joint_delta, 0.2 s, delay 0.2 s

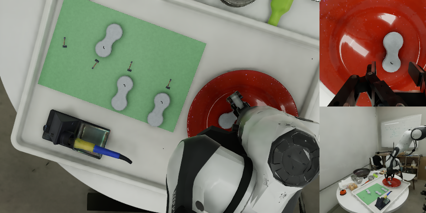R joints -10 48 -8 -106 13 153 27, 590 -194 46, 0 0 -100, 79 61 0, 58. Camera 725 -34 855, -15 2 -99, 2 -100 -3

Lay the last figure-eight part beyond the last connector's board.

R497523504514503509499488
